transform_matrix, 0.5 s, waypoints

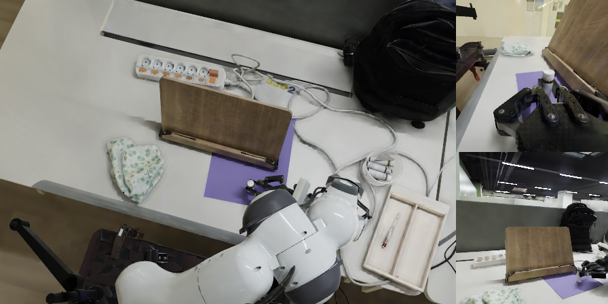R 408 -117 58, 18 96 -23, 98 -18 3, 23. Camera 119 -118 1322, 29 8 -96, 26 -97 0
matrix: 0.013 0.983 0.181 0.408 0.235 -0.179 0.955 -0.117 0.972 0.031 -0.233 0.058; gripper: 0.023

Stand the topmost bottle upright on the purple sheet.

matrix: 0.048 0.983 0.180 0.403 0.252 -0.186 0.950 -0.112 0.967 0.000 -0.256 0.050; gripper: 0.044
